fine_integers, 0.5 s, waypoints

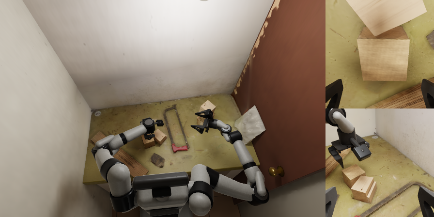R 407 -230 314, 44 87 -21, 89 -46 -2, 89. L 437 69 143, -2 4 -100, -98 -22 1, 88. Camera -138 -10 1304, 55 -3 -84, -10 -99 -3
40681,-23042,31429,-17436,-10417,-13833,8868,43663,6903,14263,-24367,19444,619,8841

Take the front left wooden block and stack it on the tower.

40655,-23027,31441,-17432,-10417,-13837,9000,43313,6265,5772,-24492,19100,736,8948
